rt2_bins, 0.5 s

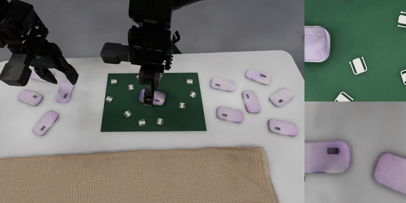R 350 -318 30, 0 0 -100, -13 -99 0, 59. L 410 -15 20, 0 0 -100, -97 24 0, 48. Camera 715 -23 559, -47 1 -88, 4 100 -1

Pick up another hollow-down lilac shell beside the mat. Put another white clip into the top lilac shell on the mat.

0 128 128 128 128 128 128 94 128 128 129 128 128 128 93
